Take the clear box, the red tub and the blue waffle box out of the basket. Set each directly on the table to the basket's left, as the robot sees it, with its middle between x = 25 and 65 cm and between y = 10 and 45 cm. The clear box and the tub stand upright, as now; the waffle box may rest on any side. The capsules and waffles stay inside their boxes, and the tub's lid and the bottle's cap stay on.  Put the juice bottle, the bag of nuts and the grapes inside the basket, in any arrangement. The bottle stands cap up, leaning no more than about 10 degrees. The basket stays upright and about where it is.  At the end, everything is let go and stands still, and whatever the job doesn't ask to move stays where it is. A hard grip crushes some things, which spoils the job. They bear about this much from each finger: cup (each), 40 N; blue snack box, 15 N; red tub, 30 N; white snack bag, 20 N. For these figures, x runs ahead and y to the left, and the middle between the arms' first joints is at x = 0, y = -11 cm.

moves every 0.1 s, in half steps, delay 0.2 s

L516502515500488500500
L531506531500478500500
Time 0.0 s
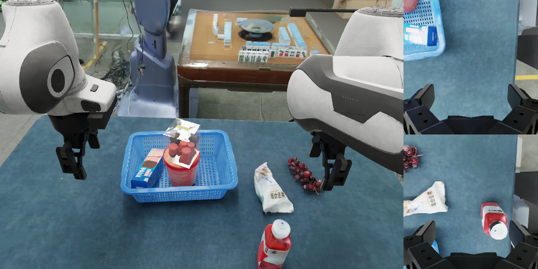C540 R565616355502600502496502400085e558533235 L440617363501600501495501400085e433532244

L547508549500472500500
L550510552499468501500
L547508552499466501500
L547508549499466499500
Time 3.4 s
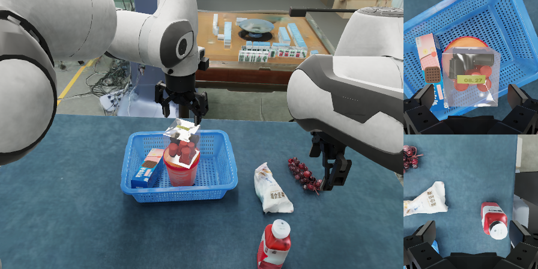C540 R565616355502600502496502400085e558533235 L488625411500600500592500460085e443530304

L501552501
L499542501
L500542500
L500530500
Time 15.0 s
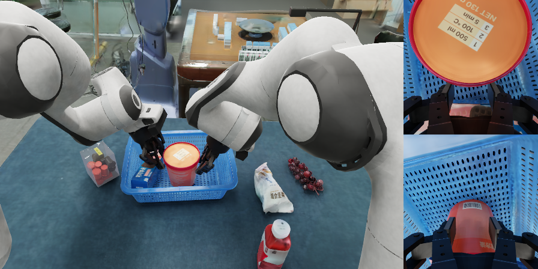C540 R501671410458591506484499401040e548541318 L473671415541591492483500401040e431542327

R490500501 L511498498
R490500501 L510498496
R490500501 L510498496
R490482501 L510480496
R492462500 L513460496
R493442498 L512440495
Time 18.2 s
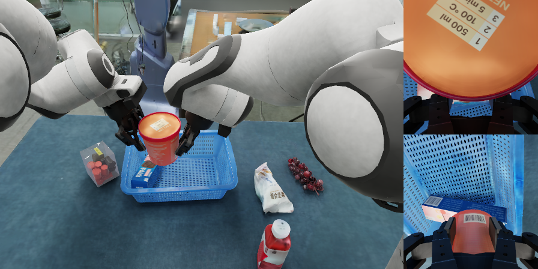C540 R486643403458591506484499401040e548532301 L460643407541591493483500401040e434530306

R438502465 L448496464
R438500465 L448498464
R438500465 L448498464
R438500465 L448498464
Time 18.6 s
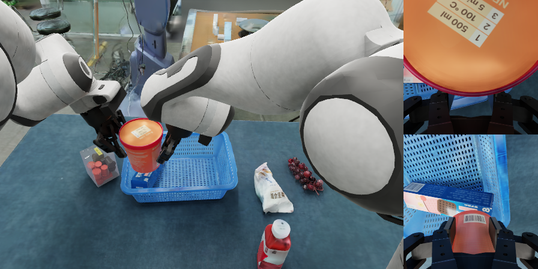C540 R474643395458591506484499401040e546531299 L447643400541591493483500401040e433528300

R438500465 L448496464
R436502466 L448496464
R435502465 L446498465
R436504466 L446498465
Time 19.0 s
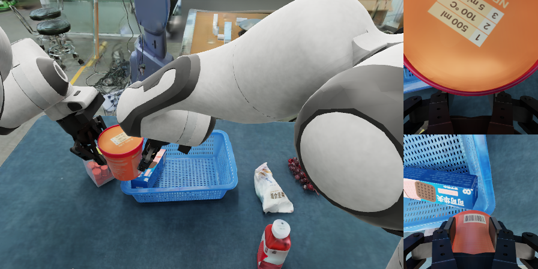C540 R462643388458591506484499401040e543531298 L435643393541591493483500401040e433527295

R435502467 L446498465
R435502467 L446496465
R434502466 L445496464
R435502465 L445496464
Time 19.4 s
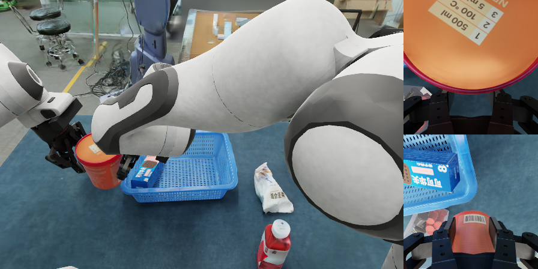C540 R450643381458591506484499401040e540532298 L423643386541591493483500401040e433526291

R434502466 L445498464
R435504467 L448500464
R436504469 L448500464
R439516469 L450512467
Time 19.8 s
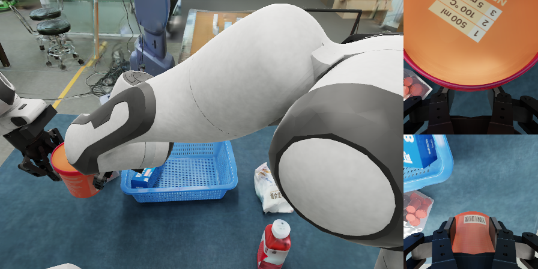C540 R437644374458591506484499401040e536533298 L411642378541591493483500401040e431526289

R440526471 L452522468
R454548480 L466546474
R465558489 L477560483
R482564498 L493570493
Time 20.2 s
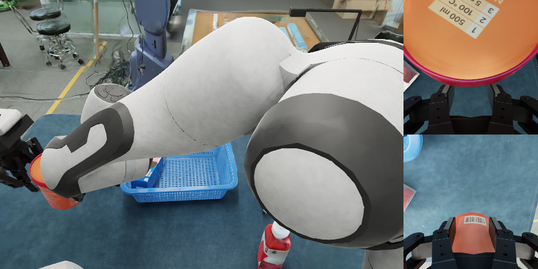C540 R426648367458591506484499401040e531536300 L400645372541591493483500401040e429526289

R489564502 L499570499
R493564504 L503570500
R493564504 L503568500
R494538505 L503542500
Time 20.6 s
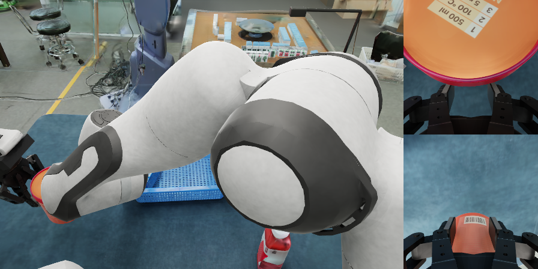C540 R424661365459591506483499401040e525542305 L398659370541591493483500401040e424528296

R494530505 L503534500
R494526503 L503530500
R494536503 L503540500
R494532503 L503534500
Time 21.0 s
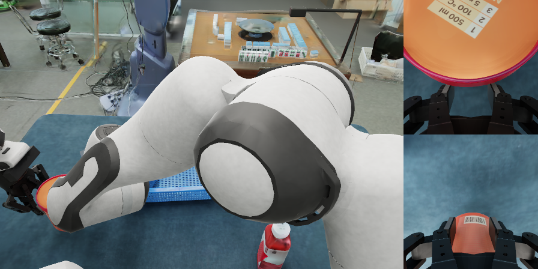C540 R424670366459591506483499401040e522546310 L398668370541591493483500401040e421530301

R496518504 L503522500
R494512503 L503516500
R494516503 L503518500
R494514503 L503516500
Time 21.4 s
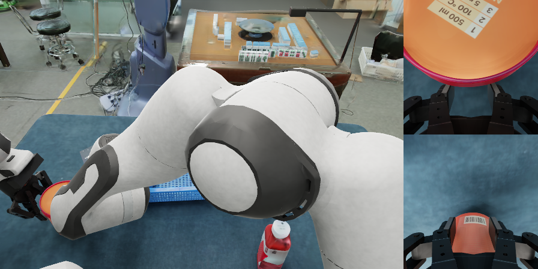C540 R424676366459591506483499401040e520549312 L398674370541591493483500401040e419531305

R496512504 L503514500
R494512503 L503516500
R494514503 L503518500
R494508503 L503512500
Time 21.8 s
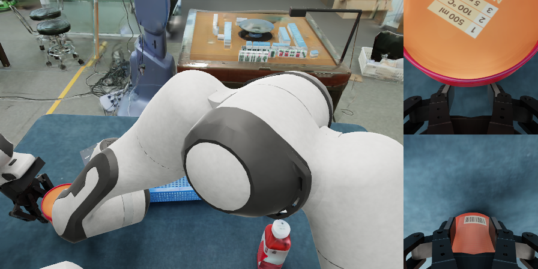C540 R424679366459591506483499401040e519551314 L398677370541591493483500401040e418532307

R496500504 L503502500
R497498503 L506500500
R497498503 L504500499
R496498501 L504500499
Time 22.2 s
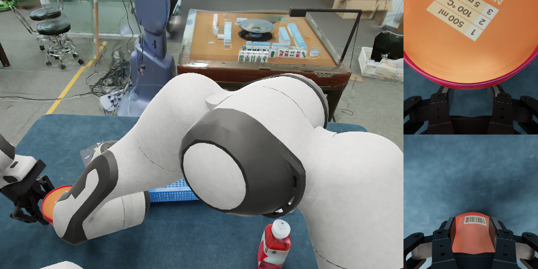C540 R424680366459591507483500401040e519552314 L398678370541591493483500401040e417533308

R496498501 L504500499
R496500501 L504500499
R496500501 L504500499
R496500501 L504500499
R496500501 L504500499
R496500501 L504500499
R496500501 L504500499
R496498501 L504500499
R506490500 L493494501
R516480499 L480488505
R524464497 L473466506
R531458496 L467448503
R533434497 L468418497
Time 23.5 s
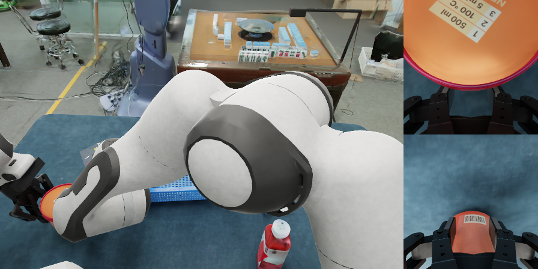C540 R424677366457590507484500401040e521550313 L397677371542591493484500401040e417533307

R536412497 L466400499
R543398493502492496500 L483402496494490505500
R550402492505482493500 L499416493490478509500
R558430493503476492540 L526442498489470515518
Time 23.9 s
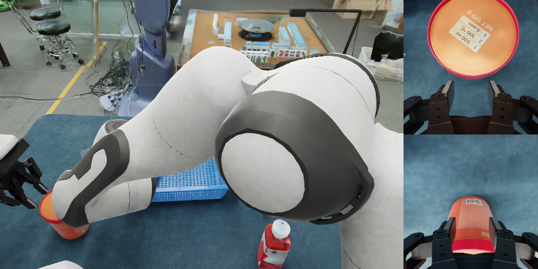C540 R429662365457590507485500401040e528541306 L392660372542591494485500401040e421529300

R563450494503474492540 L535454506488466516518
R573476490503474492537 L546478520488468516515
R576488488506474492528 L547496530488470516507
R580498484505476493518 L548508537489470518500
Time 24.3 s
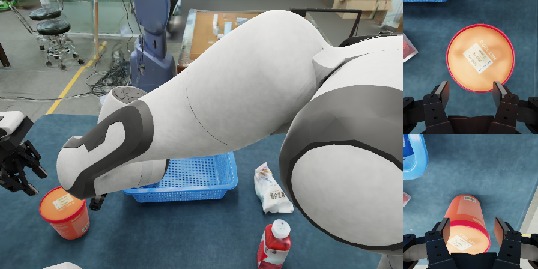C540 R439647363461592502503504400057e538532295 L399647374536593495507492401055e429526290

R580498486505476493509 L549508536491470517500
R580496486505476493500 L547504536489470515500
R578494488505476493500 L545504535489470515500
R579496485505476493500 L545504540489472515500
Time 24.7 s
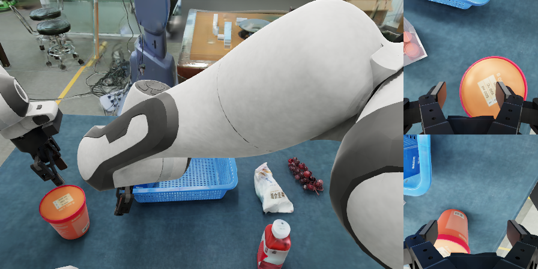C540 R453645360465594499523507403080e544528288 L411648381527596494530486406058e432526290

R580496486503478492500 L548504543489472515500
R580496486503478492500 L545504540489470515500
R580496486505476493500 L545502540491470517500
R581496488505476493500 L546502542491470517500
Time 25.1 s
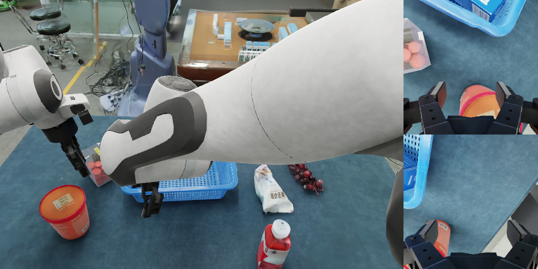C540 R467644357470595496540509409080e549526279 L423648389520598492550482415058e434526294

R580496486505476493500 L548504543489472515500
R580496486503476492500 L545504543489472515500
R580496486503476492500 L544502542489470515500
R581496485505478493500 L546500542491470517500
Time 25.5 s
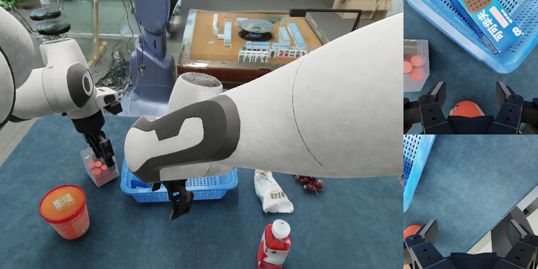C540 R482642354475597494557510418080e553525271 L435649396513598488569482430058e434528300

R579494485505478493500 L548502543489470515500
R580496484505476493500 L545512546489470515500
R580496486505476493500 L542516546489470515500
R580498486505476493500 L535526547491470517500
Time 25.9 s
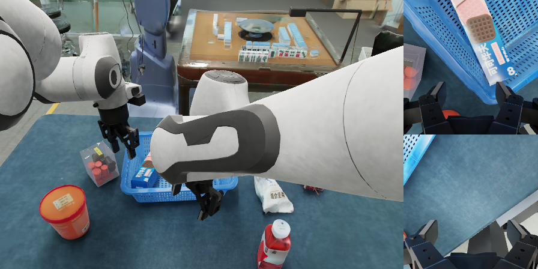C540 R496641351481598494571509431080e558525262 L447650404507598482584485448058e434531310

R580498484503476492500 L533530548491470517500
R579500482503476492500 L528538551489470515500
R579502485505478493500 L525542551489470515500
R580504484505478493500 L514550536492476512500
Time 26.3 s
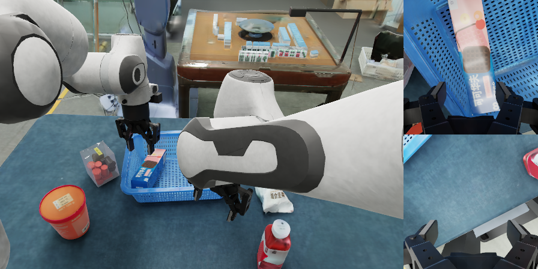C540 R511640349487599494584508446080e562527253 L458655412502597476595490469058e435538322

R579506482503476494500 L506556521495484510500
R579506485503476494500 L494536508498492507500
R579508485505476493500 L487510509
R549506488503486494500 L486492508
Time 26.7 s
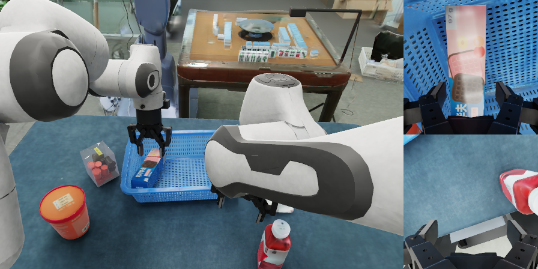C540 R525640346492600495592505462080e565529245 L463666417500595470599495484058e437547333

R540506488502490496500 L487496504
R543506491502486496500 L487504504
R553506490502486496500 L488502505
R534504490501492499500 L491500505
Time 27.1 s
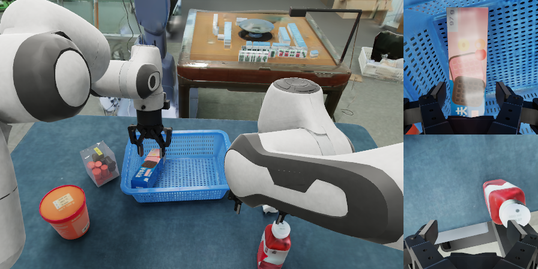C540 R535640344496600497596503474080e567531240 L462666417499595470599496484058e437547334

R523504492501494499500 L497500503
R526506493500494497500
R530506491501494499500
R524504491500494500500
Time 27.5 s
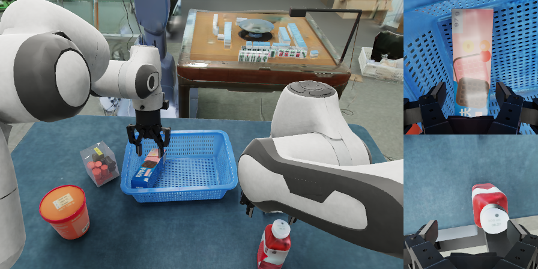C540 R541641343498600498598501481080e568533237 L461666418499596471599496484058e437547334

R519504494500496500500
R519506494500496497500
R521506494500496497500
R520506492501496499500
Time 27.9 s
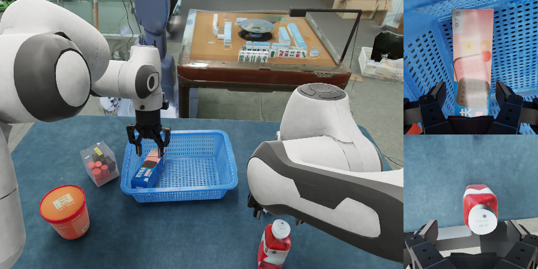C540 R545641343499600499599501485080e569534234 L461666418499596471599497484058e437547334

R514504495
R509504495
R504504496
R504504496
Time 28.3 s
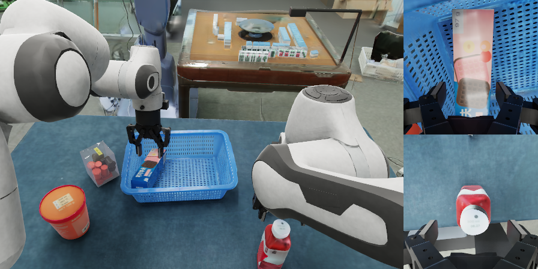C540 R547641342500600500599500488080e569534233 L461666418499596471599497484058e437547334

R504504496
R504504496
R503504497
hold
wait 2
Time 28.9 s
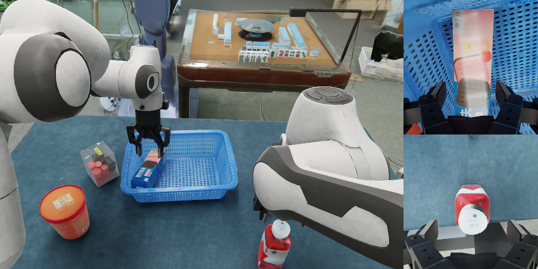C540 R548642342500600500599500487080e569534233 L461666418499596471599497484058e437547334

hold
R500518500500498500500 L502510493
R499536499500496500500 L502522487
R499554499 L502532485
R499558501500496500500 L500532489
R500554503 L500530492
R499554501 L500530492
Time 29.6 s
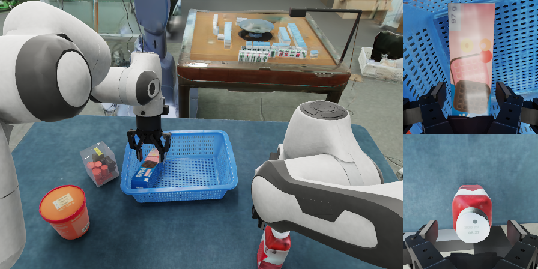C540 R548649341500600500599500489080e568532237 L462671416499596470599496484058e437548335

R499544501 L500518494
R499536501 L500504497
R500516503500500500460 L500496500500502500490
R500504503500500500460 L500498497500502500490
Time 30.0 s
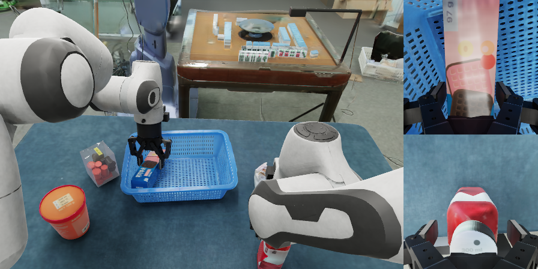C540 R548659341500600500600500490080e566529246 L462676414499596471599496484058e437549336

R499498501500500500460 L500500497500500500493
R500500500499500501460
R500500500497500500460
R499500499497500500460
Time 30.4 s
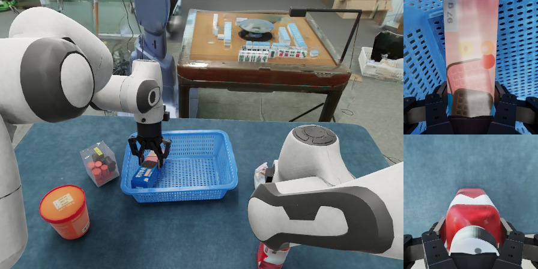C540 R548660342500600500600500490056e566528249 L462675415498596471599497484049e437549336

R499500499499500499460 L499478499
R499500501500500500460 L499456499
R500486500 L500430500
R500470500 L500424500
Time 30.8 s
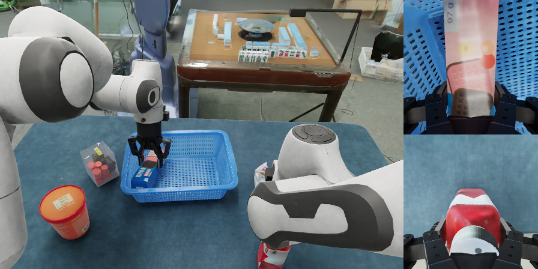C540 R548660341500600499600500490055e566528248 L461673414499596471599497484049e437548335

R500458503 L503458500
R500462503 L503490500
R500476500 L503506500
R500482500
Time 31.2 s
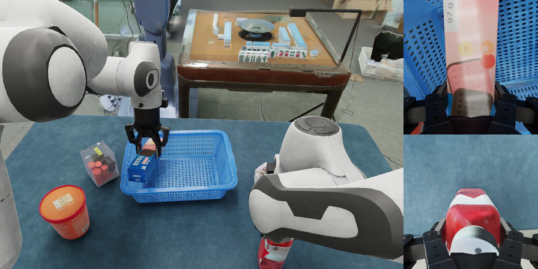C540 R548655342500600499600500490055e567530244 L461662414498596471599497484049e437544330

R499480501 L501496501
R499478501 L501496501
R499480501
R499480501
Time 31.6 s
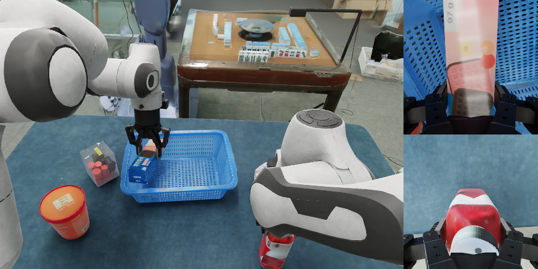C540 R548652342500600499600500490055e568531241 L461663414498596471599497484049e437544330

R499486501
R500492500
hold
hold
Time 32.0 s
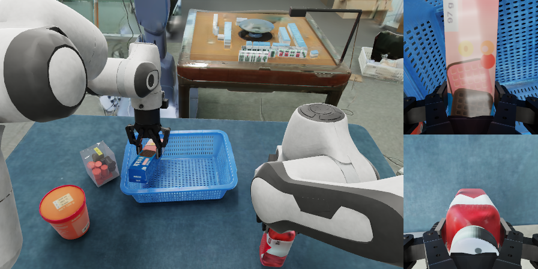C540 R548650342500600499600500490055e568532238 L461663414499596471599497484049e437544330

hold
hold
hold
hold
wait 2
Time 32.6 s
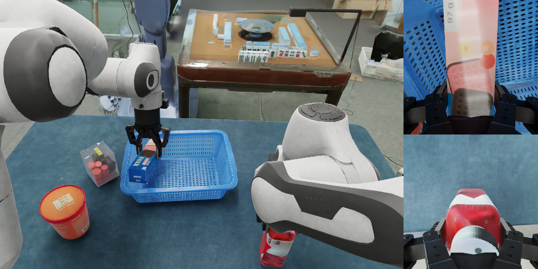C540 R548649342500600499600500490055e569532237 L462663414499596471599497484049e437543330

R499476501 L500476500503498500500
R499450501 L499450501507498499500
R493416504500496500490 L482426495511494500500
R488402505 L467424487514492501500
R470420517500496500490 L446456482514492501500
R459444527499496499490 L438480483514494501500
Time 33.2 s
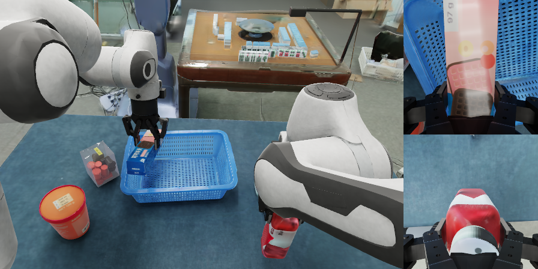C540 R547637342500600500600500492055e570535233 L460652415500597476599497487049e437539324

R445478534 L434500482511496500500
R442490540499498499490 L433502483511496500500
R440498544500496500490 L433500483511496500500
R442500543 L431500481511496500500
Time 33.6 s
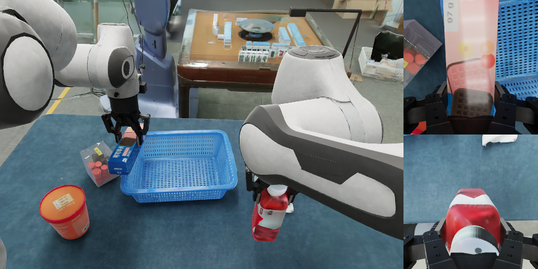C540 R539627347500600499600500495055e570533236 L447647412500599485600499491049e435533314

R440502544 L434500482511496500500
R440502544500498500490 L434500482511494500500
R439502543 L433500483511494500500
R440502541500498500490 L431502481510496499500
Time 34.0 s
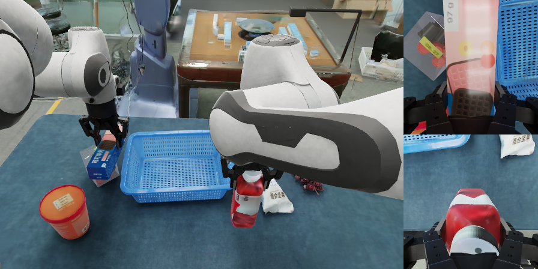C540 R527627356500600499600500497055e567528249 L433647409500600492600500494049e433530307

R439500543 L433500483510496499500
R439502543500498500490 L433500483508496500500
R439502543500496500490 L433500483
R440502541 L434502482
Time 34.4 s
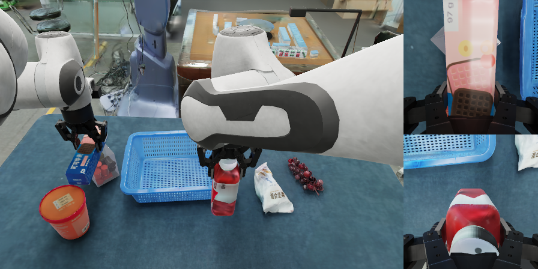C540 R515627364500600499600500499055e562525261 L419647405500600498600500498049e432529302

R440502541500498497490 L434502484
R439502543 L434502484
R439502543499498499490 L433502483
R440502541 L431502484
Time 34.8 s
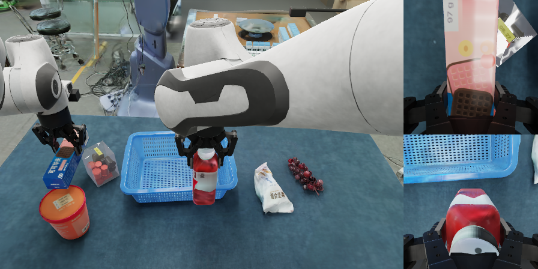C540 R503627372500600500600500501055e557525272 L405648402500600499600500499049e430528301

R443502541500498500490 L433502486
R440502541 L433502486
R440502541501498499490 L433506486
R440502541 L433508486
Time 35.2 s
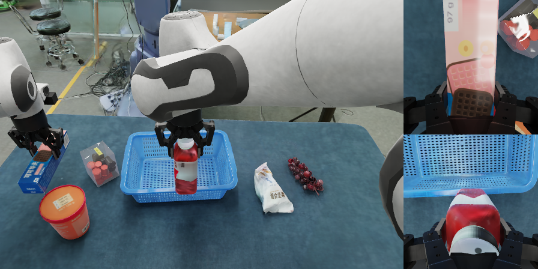C540 R491627381499600499600501503055e551526284 L390648398500600499600500499049e427529301

R440502541 L440524487
R439502543 L448538491
R439504543 L465558494
R440504541 L477566499
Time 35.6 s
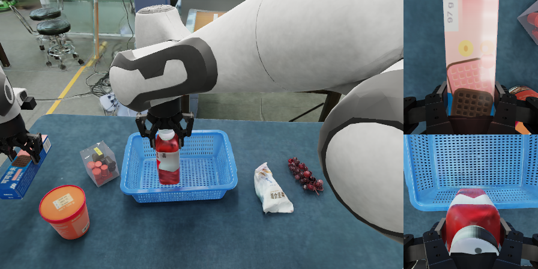C540 R479627389499600500600501504055e546530294 L377651395500600499600500499049e423530303

R443516539 L493568501
R446528536 L499568501
R461550528 L500568500
R472564520 L500570500
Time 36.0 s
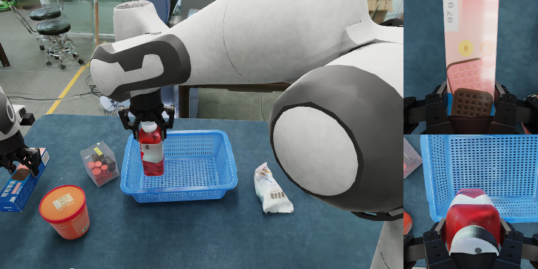C540 R468628397500600500600500504055e539535304 L373665394500600499600500499049e419534311

R487572509 L501562501
R494572503 L500552503
R499568499 L500534503
R499558499 L500522503
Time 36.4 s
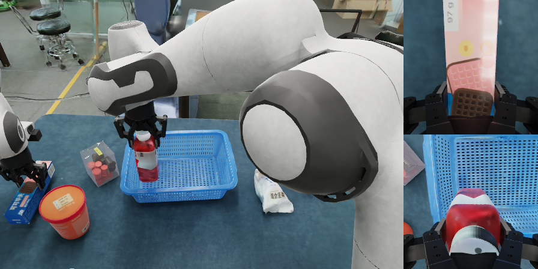C540 R463641400500600499600500504055e535541312 L373678394500600499600500499049e416538318

R496548501 L499514501
R497538500 L500506503
R497532500
R500526500
